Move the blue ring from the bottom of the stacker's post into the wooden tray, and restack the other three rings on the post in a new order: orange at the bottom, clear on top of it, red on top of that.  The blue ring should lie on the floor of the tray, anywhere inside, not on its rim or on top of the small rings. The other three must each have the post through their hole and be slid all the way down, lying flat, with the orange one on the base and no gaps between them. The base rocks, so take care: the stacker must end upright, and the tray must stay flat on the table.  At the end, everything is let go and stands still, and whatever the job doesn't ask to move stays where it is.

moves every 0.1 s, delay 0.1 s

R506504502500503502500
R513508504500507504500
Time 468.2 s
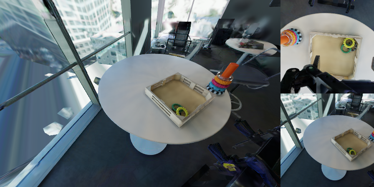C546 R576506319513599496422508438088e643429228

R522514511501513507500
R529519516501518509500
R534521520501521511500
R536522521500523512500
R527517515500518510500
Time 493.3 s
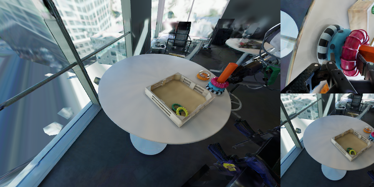C546 R636597369422562487439421491040e659469299

hold
hold
hold
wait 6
R499499498500500500476
R499498498500500500476
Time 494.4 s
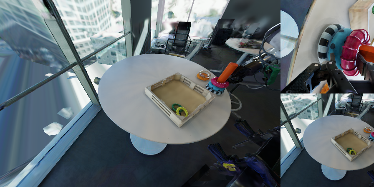C546 R636597369422561486439421491038e659469299

R499498498500500500479
R500501498500501498489
R500502498500501498490
R500502498500501498490
R501500495
R503498493
R503487492
R503476491
R503463491
R502451492
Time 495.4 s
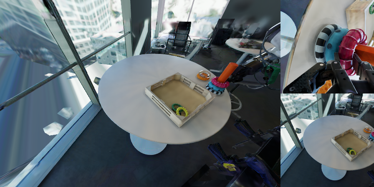C546 R636595369422561486440420490026e659468298

R501439491
R501432489
R501427488
R501426488
R501428490
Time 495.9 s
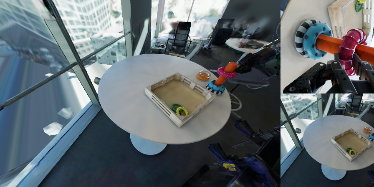C546 R636574371421560487441420489026e658458291

R501431492498501498490
R499445501498502498490
R497459509498504498490
R494477522497506497490
R491490533497508498490
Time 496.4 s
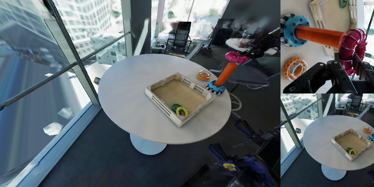C546 R635556374421560489440420490026e657450285

R491496530498507499490
R493510535499508499490
R495521538499508499490
R496528543499509499490
R497523536499507499490
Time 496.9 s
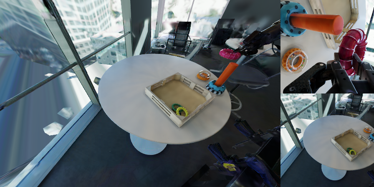C546 R633558383421561493439421495026e656454288

R498526535500507500490
R499528536500507500490
R500531539500508500490
R500524532500507500490
R500527531500507500490
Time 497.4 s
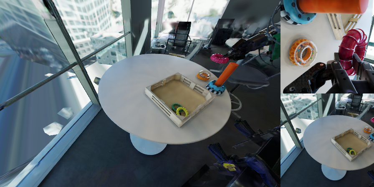C546 R632569393421561497439421499026e656464296

R500530530500506500490
R501533531500507500490
R501537528500506500490
R501536524500506500490
R501531520500505500490
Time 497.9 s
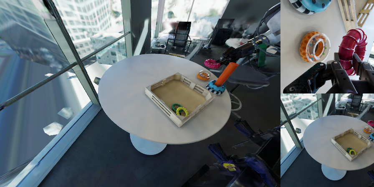C546 R632585400421562500438421502026e657475303

R501524518500505500490
R502517514501504501490
R502512511501504501490
R502508509501504501490
R502505508502503501490
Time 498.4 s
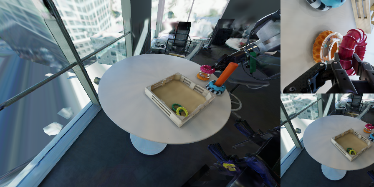C546 R632594401422562500438422503026e658482306

R502503507502503501490
R502503507502503501490
R502503507502503501490
R502502507503503501490
R503500508503503501490
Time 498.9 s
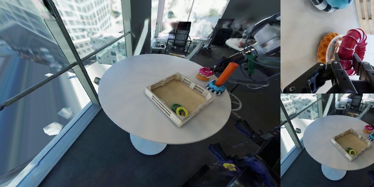C546 R631597400422562500438422504026e658484307

R503497508503503501490
R503495508502503501490
R503494508502504501490
R503494508502504501490
R503494508502503501490
R502494506502503501490
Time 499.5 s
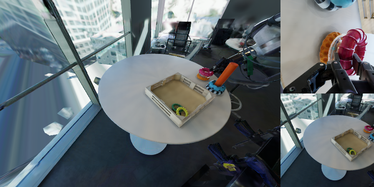C546 R632598401422562501438422504026e658485307

R502495504
R501496502
R500497499
R499497498
R498498498
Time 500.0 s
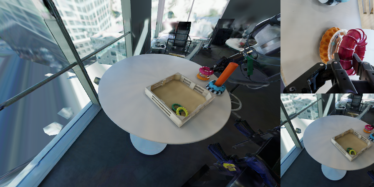C546 R632598403421561504439421504026e659485307

R499498498
R499500497
R500501497
R500501497
R500501497
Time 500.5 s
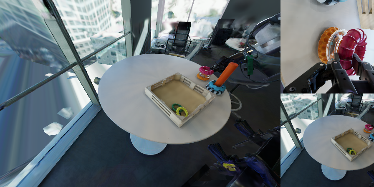C546 R632597403421561504439421504026e659484306

hold
hold
hold
hold
hold
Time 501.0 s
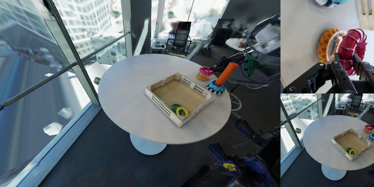C546 R632597402421561504439421504026e659484306

hold
R500503502
R501505504
R501504503500500500514
R501504501500500500514
R501504501500500500514
R500503501500500500505
R502502500
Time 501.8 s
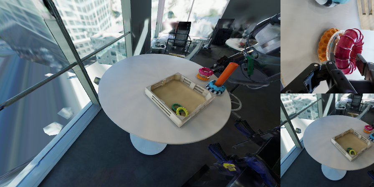C546 R632597402421561504439421504040e659483306

R503500499
R510493498
R517486496
R524478491499498500500
R527471485499497500500
R526470471499494501500
R524472459498491501500
